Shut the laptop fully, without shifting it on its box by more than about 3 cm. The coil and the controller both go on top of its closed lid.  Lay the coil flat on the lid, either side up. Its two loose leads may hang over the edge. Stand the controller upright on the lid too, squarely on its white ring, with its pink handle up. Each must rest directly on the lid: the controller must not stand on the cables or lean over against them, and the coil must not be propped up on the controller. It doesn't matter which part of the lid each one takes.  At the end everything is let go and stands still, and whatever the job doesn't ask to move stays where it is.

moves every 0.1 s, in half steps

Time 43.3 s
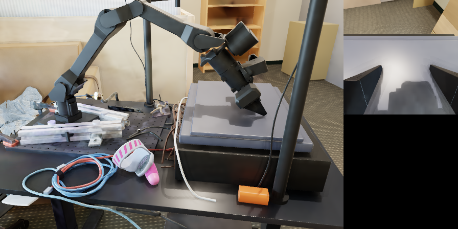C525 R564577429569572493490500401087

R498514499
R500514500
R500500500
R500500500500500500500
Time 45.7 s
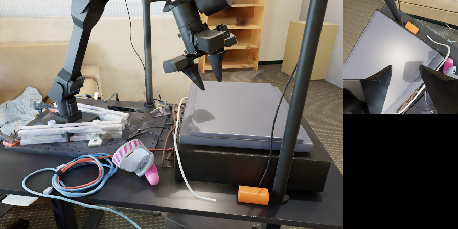C525 R524555412536592484416525452049

R447492472518546509500
R442496472518546509500
R436502471519546510500
R433510469520546508500
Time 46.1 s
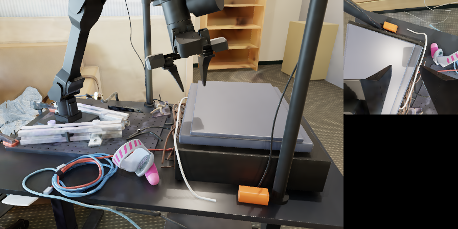C525 R512556407523596486403521485049

R431514468520546508500
R428518469520546508500
R428518469521544507500
R428518469521544507500
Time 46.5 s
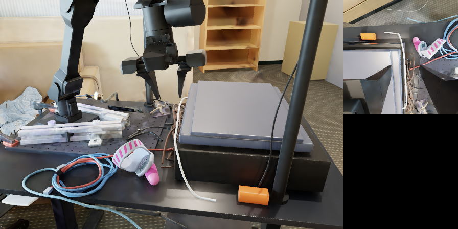C525 R498560400513599494403514518049

R431518468521546507500
R432518471520546508500
R433522472520544508500
R435524473521544507500
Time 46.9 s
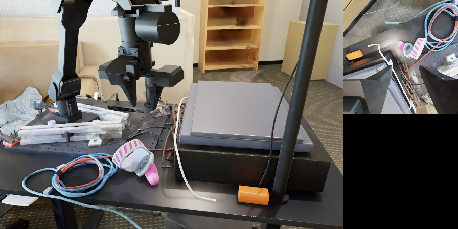C525 R484564394507600506413503549049

R444530477522542509500
R453532482520538508500
R467532489519530508500
R476532494514526507500
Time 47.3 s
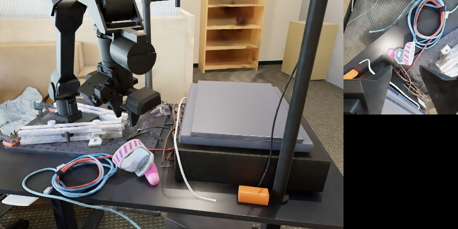C525 R475570391503598518428490568049

R486526497511518506500
R492520498507512504500
R496508498504506502500
hold
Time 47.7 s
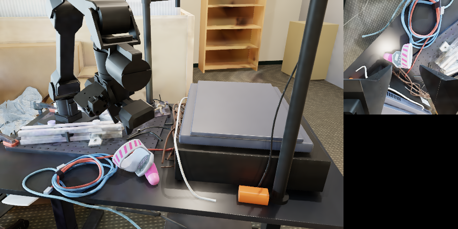C525 R473574391501597522433484573049

hold
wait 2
R504516505506498501500
R508532511512498504500
R510556519521496507500
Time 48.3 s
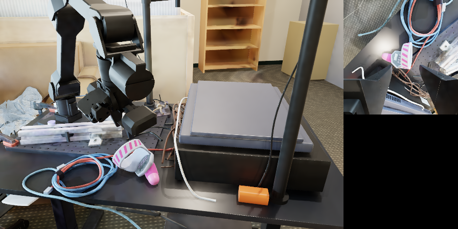C525 R474578393500596527433479572049

R513568523525496509500
R507562522520496508500
R501544519514496507500
R499532515511498506500
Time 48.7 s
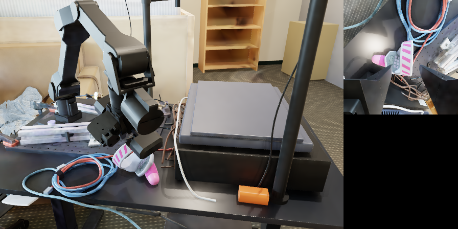C525 R475589397494592539433467567049

R498526512509498505500
R499518511504498505500
R499514506503498504500
R499506502
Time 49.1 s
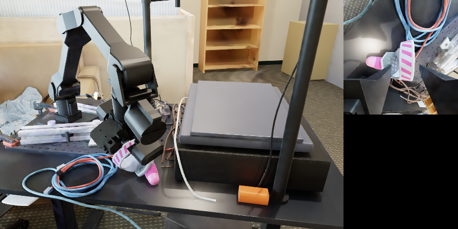C525 R475593399492590543433463565049

hold
hold
hold
R502500501500500500460
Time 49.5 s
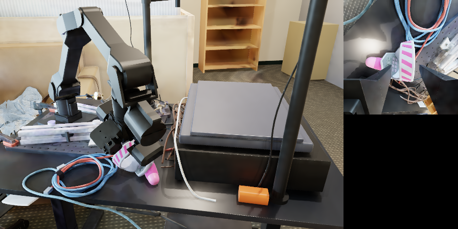C525 R475593399491590543433463565042

R500500500500500500460
R500500500500500500465
R500500500500500500480
R500500500500500500481
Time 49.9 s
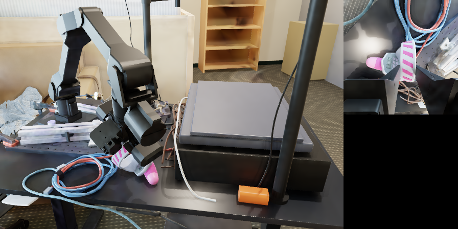C525 R474593399491590543433463565021

R500500500500500500481
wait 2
R500490500498500499490
R500480500497502496490
R499474502496512495490
R496474503496522495490
R493486505496532498490
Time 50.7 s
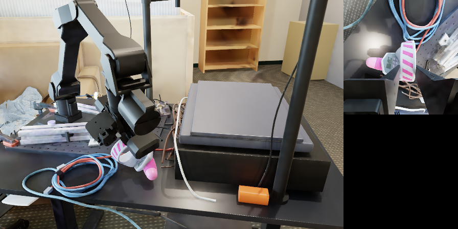C525 R474588399497591541439466572021

R493494505498536499490
R493498505500536500490
R493500505503536499490
R493498505503536499490
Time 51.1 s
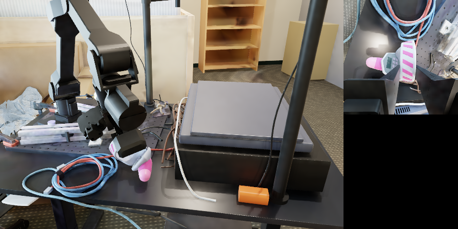C525 R472588400507591540459466585021

R495498506503538499490
R493498505503538499490
R493500505504536497490
R494500503505534498490
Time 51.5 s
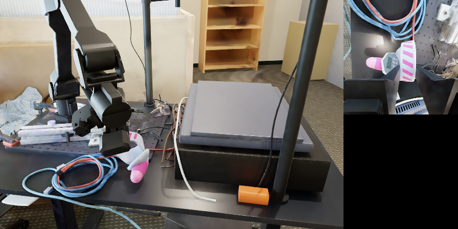C525 R471588401517591539482464592021

R495500504505532498490
R496506503503524499490
R496516503503518499490
R499516502500508500490
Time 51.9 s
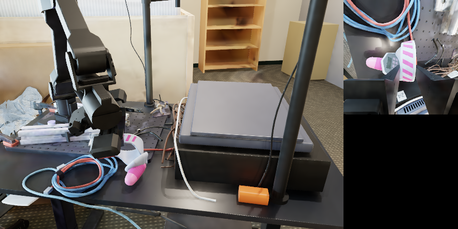C525 R470590402523590538496462592021

R500512500
R500504500
hold
hold
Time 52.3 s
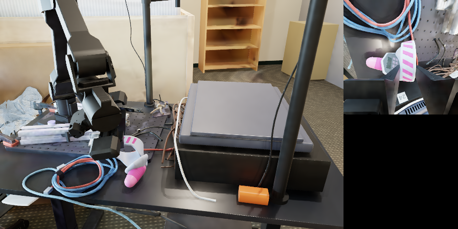C525 R470591402523590537497462593021

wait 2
R500504500
R500508500
R500508500
R500510500
R502512501
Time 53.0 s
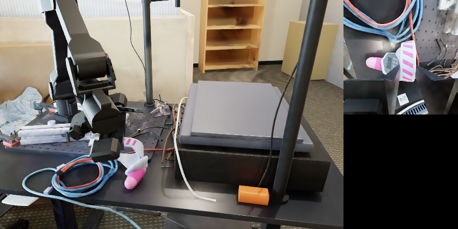C525 R470593402523590537497463593021

R502510501
R500510500
R500500500
R500500500
hold
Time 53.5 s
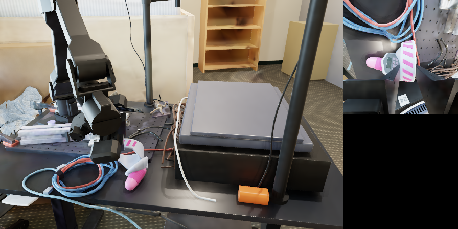C525 R470593402523590537497462593021

R501500498
hold
hold
R500502500498500499530
R500500500498500499530
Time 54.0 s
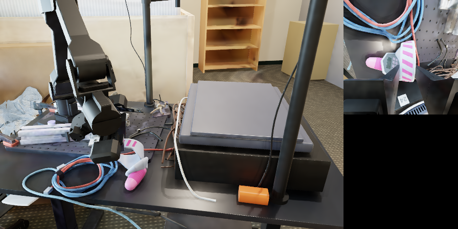C525 R470593402523590537497463593033

R499500502500500500528
R502500501500500500507
hold
hold
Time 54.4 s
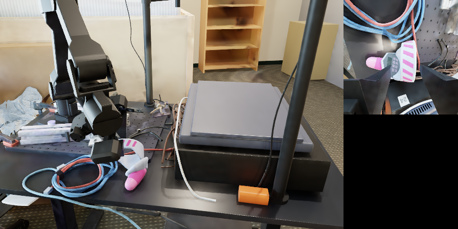C525 R470593402523590537497463593050

hold
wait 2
R496488495
R493476492
R491460482496492498500
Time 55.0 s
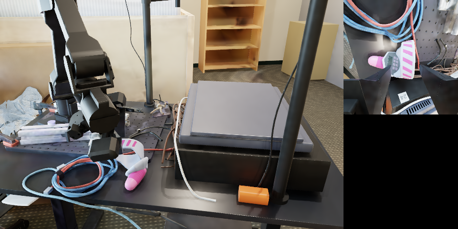C525 R469590400523590537496463593050

R491452475495484497500
R497466471492468494500
R504486475489458492500
R508496477487452491500
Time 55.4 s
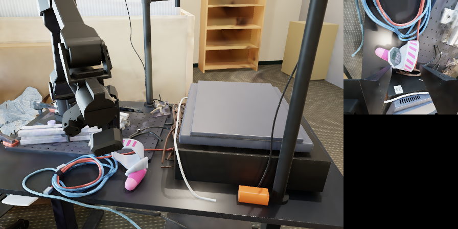C525 R469585395520591536473470591050

R508494477488452489500
R507494474488452489500
R509496475488452489500
R509506475487452491500
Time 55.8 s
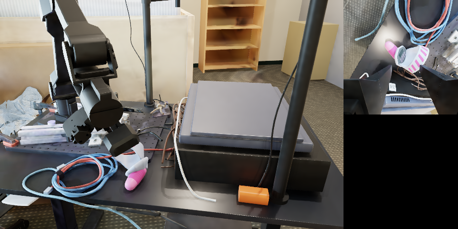C525 R471584390516593534443480580050

R509514475487452491500
R509520475487452491500
R510524473488452489500
R509524475488456489500
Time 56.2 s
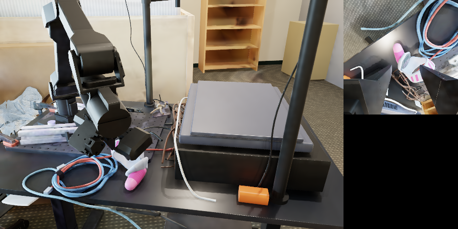C525 R472588385512594532419491558050

R508524477489458492500
R506520480490466493500
R506514485491472495500
R504510488495480497500
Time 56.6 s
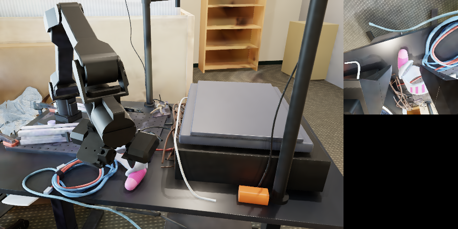C525 R474592381511595528408499538050

R502508492496484498500
R502506496498492499500
hold
hold
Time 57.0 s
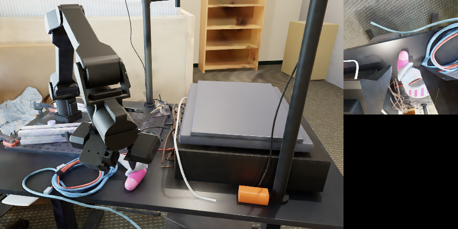C525 R474593381510596528406500533050

hold
R502514505505500498500
R504528509511500497500
R509548518519500494500
R510560523523502492500
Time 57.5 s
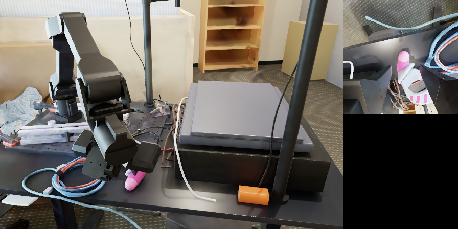C525 R475600383512592536406499534050

R508556523519502494500
R508544515512502495500
R509534514
R508532515
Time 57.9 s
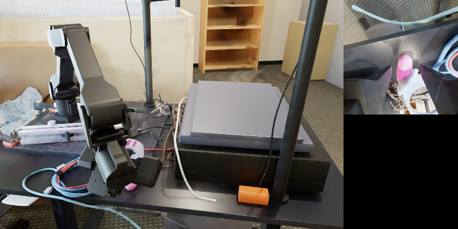C525 R476608387516589542406500535050

R507528513
R506522510
R503516508
R503512506
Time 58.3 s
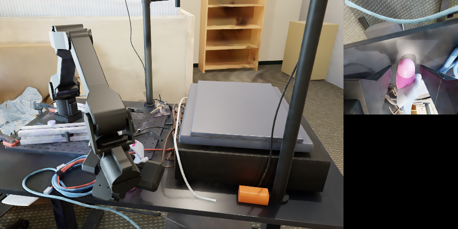C525 R477612389516589542406500535050

R503506504
hold
hold
hold
hold
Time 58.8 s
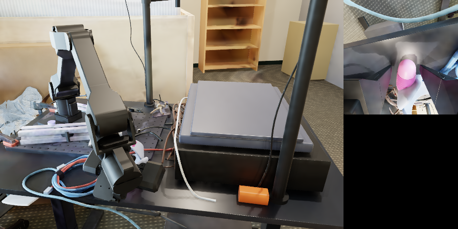C525 R477613389516589542406500535050

R498500499500500500460
R500502500502500501460
R500500500500500500465
R500500500500500500475
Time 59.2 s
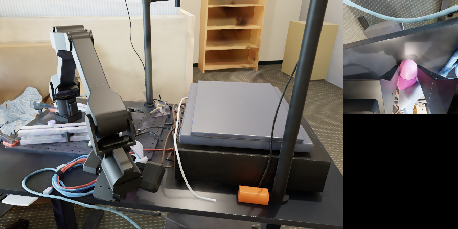C525 R477613389516589542406500535026

R499500502500500500475
R500500500500500500475
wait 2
R500484500
R499468502
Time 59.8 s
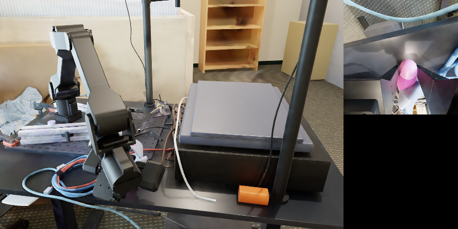C525 R477611389516589543406500535026

R504444500495498497490
R506428501489496494490
R519406503476490485490
R527390505466486480490
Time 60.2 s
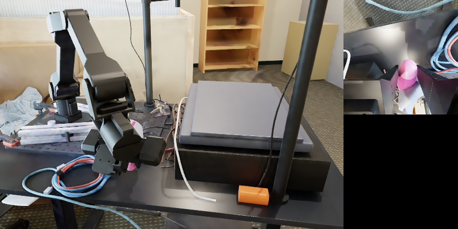C525 R479596390520592534405509531026

R533390506458484476490
R534396504456484472490
R534400504456484472490
R534398504458484473490
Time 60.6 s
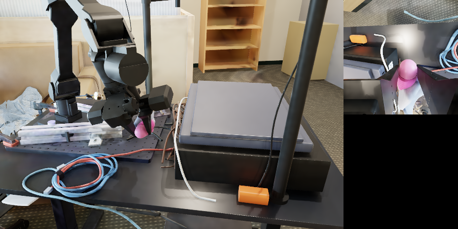C525 R486575390534593509407533514026

R536400505458484473490
R537404506458484473490
R543420509458484473490
R546432511458482473490
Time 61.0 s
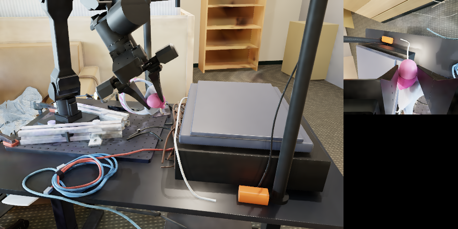C525 R493559391549587491413549495026

R552448514457480475490
R555458515456480477490
R559464517455482474490
R559464517456484472490
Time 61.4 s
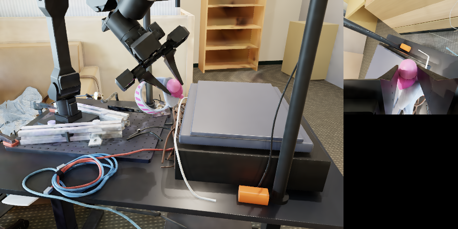C525 R506550394567569473427558464026

R560464518458484473490
R560462518458484473490
R561462521457486470490
R560462520459486467490
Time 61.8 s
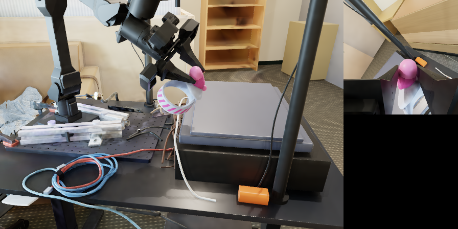C525 R519544398582545465444556440026

R571464524459486467490
R579470526460488468490
R602482538461488471490
R615494543462488473490
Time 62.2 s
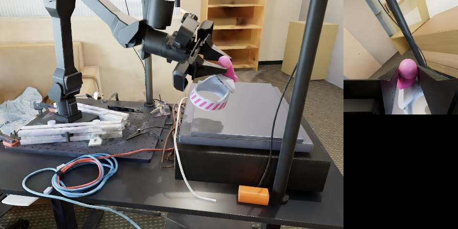C525 R537540405592517465462547421026

R619502545467490476490
R615508540471492478490
R588516526481494485490
R562526515487496491490
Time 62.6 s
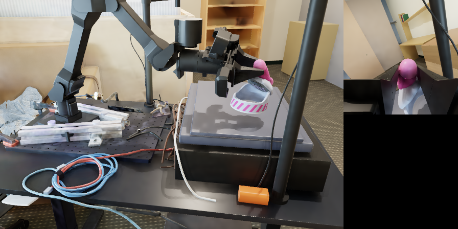C525 R557544412595500470472536411026

R538528504494500495490
R527528501
R514520499
R511514497
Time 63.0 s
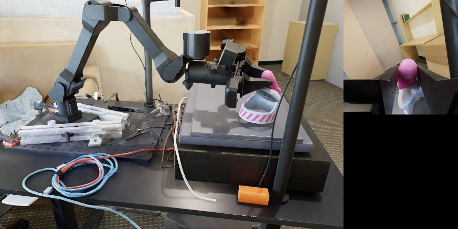C525 R562550412595498470473535411026

R505504498
hold
R500494500
R499496502
R500494500
hold
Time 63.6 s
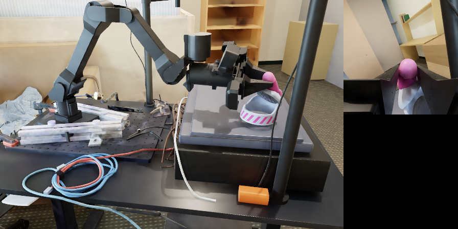C525 R562550412595498470473535411026

R500502500
R500508500
R500510500
R500512500
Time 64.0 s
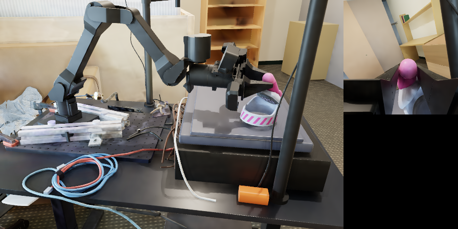C525 R562551412595498470473535411026

R500510500
R500510500
R500512500
R500510500
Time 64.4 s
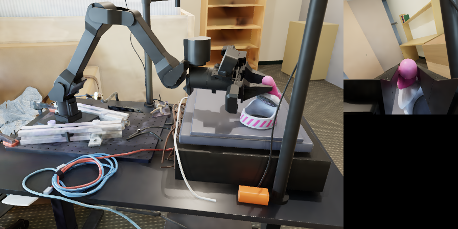C525 R562553412595497470473535411026

R500512500
R500510500
R500514500
R500514500
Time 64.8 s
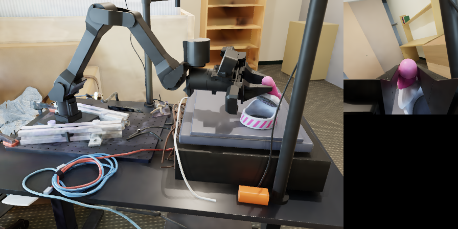C525 R562553412595496470473535410026

R500500500500500500490
hold
hold
R500506500
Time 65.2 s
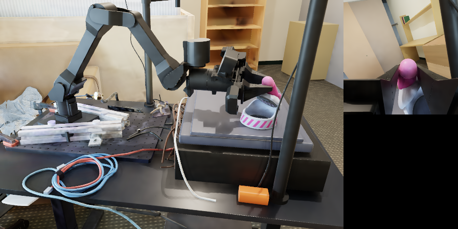C525 R562553412595496470473535410026

R500506500
R500504500500500500525
R500502500500500500525
R500502500500500500523
hold
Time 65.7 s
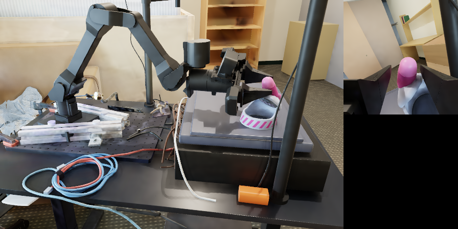C525 R562554412595496470473535410050

hold
hold
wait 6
R486494506
R470492509
